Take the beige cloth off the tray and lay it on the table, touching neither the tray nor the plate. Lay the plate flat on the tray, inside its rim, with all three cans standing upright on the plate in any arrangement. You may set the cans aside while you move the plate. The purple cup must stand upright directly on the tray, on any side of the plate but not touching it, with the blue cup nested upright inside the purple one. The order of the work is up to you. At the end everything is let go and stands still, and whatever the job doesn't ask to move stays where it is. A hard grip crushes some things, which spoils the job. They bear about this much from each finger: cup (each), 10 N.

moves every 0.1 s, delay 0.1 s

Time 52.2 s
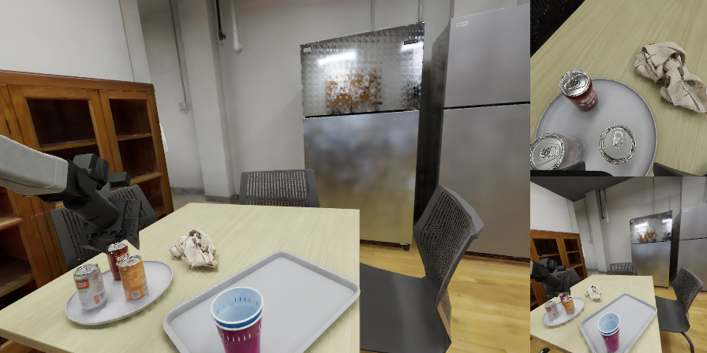C513 R408571402495571571600499508073

hold
R500502499
R500502499
R500502499
R500502499
R500502499
R500507502
R499512504
R498526510
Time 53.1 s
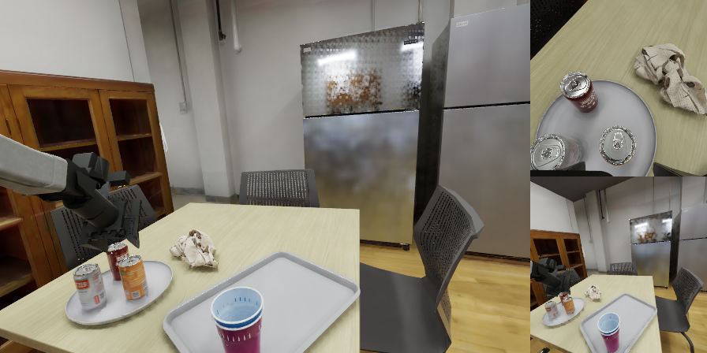C513 R408570403495570572600499508073

R498541513
R499547508494500500500
R499555504491500499500
R499549506493500500500
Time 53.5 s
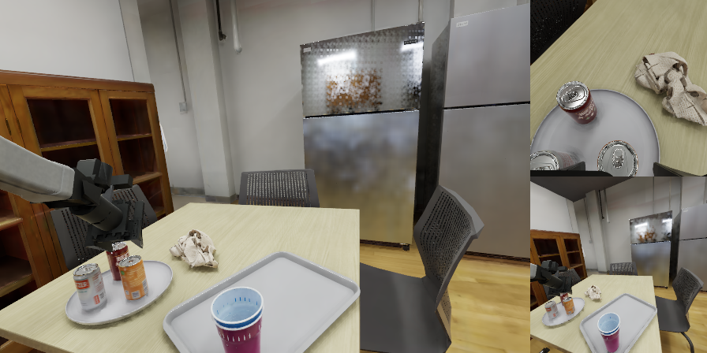C513 R407574408495567574600499508073

R498546506494500500500
R499541503494500500500
R499536503495500500500
R499532503495500500500
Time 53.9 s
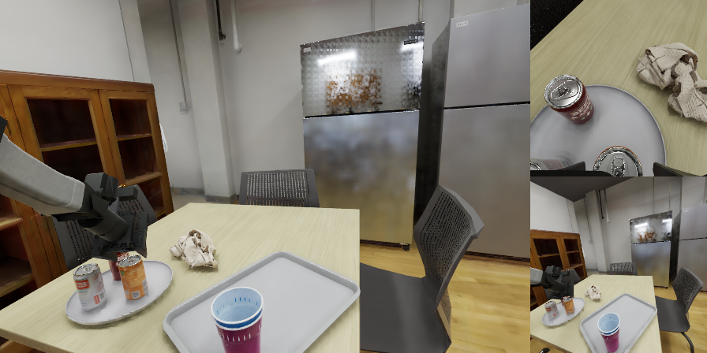C513 R407582411495568573600499508073

R499532502495500500500
R499531502495500500500
R498528503496500500500
R499524502496500500500
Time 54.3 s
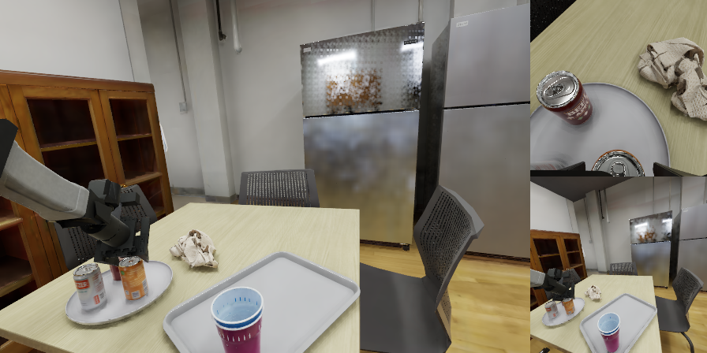C513 R407586412495568573600499508073

R499524503496500500500
R499524504497500500500
R499523504497500500500
R499522501496500500500
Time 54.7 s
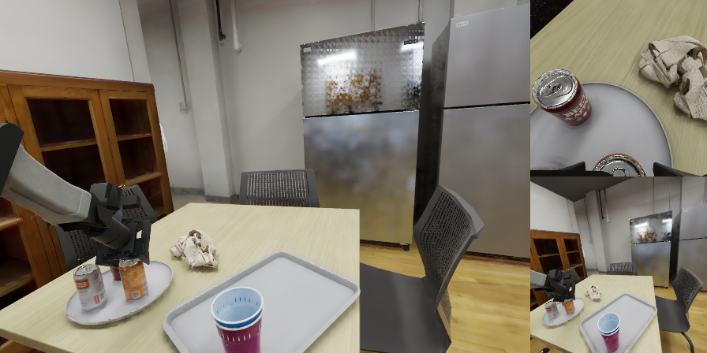C513 R407588413495568573600499508073

R499519500496500500500
R499517501497500500500
R499517501497500500500
R500518500496500500500
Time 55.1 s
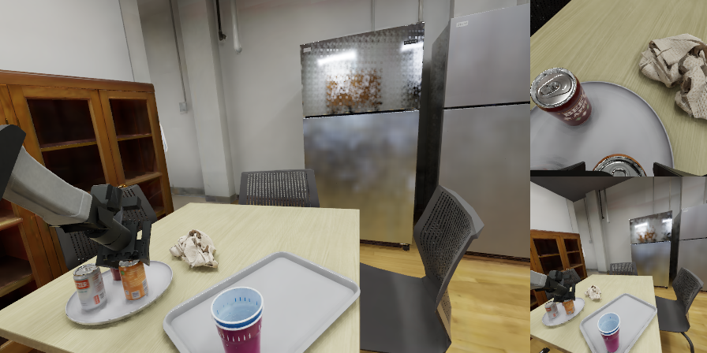C513 R407589413495568573600499508073

R500516499496500500500
R500510499
R500503499
hold
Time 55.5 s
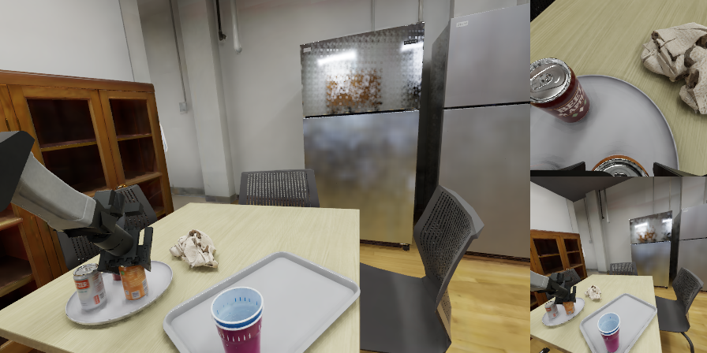C513 R407593413495571571600499508073

hold
hold
hold
R500500500500500500472
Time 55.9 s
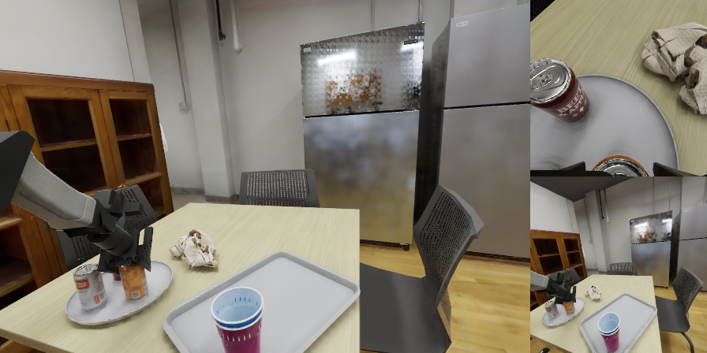C513 R407593413495571570600499508073

R500500500500500500472
R500500500500500500486
R501500500500501500491
R501500500501501500491
